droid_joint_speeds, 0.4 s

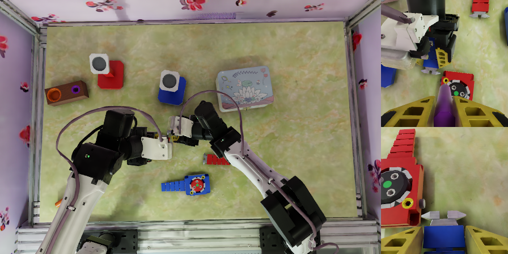R joints 35 127 77 2 -36 -31, 375 74 28, 10 79 -60, 99 -15 -2, 35. L joints -18 96 79 -56 25 71, 327 119 156, 12 -48 -87, -99 1 -14, 13. Camera 307 20 862, 9 0 -100, -2 -100 0

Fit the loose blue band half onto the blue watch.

[0.00, 0.01, 0.00, 0.01, 0.00, 0.00, 0.78, 0.00, 0.00, 0.00, 0.00, 0.00, 0.00, 1.00]
